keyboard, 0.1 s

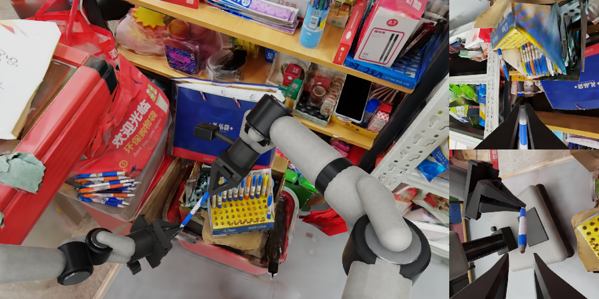R -5 756 325, -53 75 -40, 37 63 68, 22. L -90 860 267, 68 55 49, -59 0 81, 6. Camera 970, 2 87 49, 100 -2 0

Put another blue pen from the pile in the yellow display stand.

R> a4 f4 s3 x2 L> x5
